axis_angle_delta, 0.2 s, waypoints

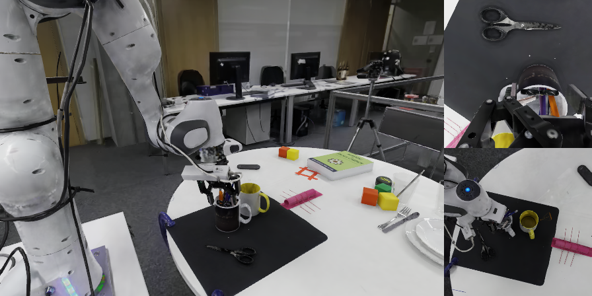R 441 23 118, 13 -5 -99, -66 74 -13, 70. Camera 125 -579 576, 44 82 -37, 88 -48 -3

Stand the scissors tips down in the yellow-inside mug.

position: 0.4 -0.1 -0.2; rotation: 0.16 0.34 -0.93 1.6; gripper: 2.7
